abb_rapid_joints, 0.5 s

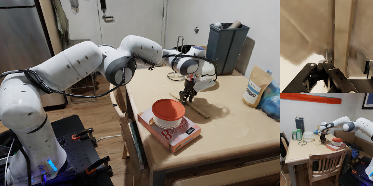R joints -3 68 2 -48 -1 116 -93, 790 -15 14, -1 1 -100, -100 -1 1, 49. Camera 70 -615 688, 44 70 -56, 85 -53 0
MoveAbsJ [-2.5,68.5,2.1,-48.1,-1.3,115.6,-92.6], vmax, fine, tool0;
g_MoveTo 49.2;

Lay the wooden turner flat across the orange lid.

MoveAbsJ [-2.6,70.2,2.5,-45.5,-2.6,115.1,-92.2], vmax, fine, tool0;
g_MoveTo 9.1;
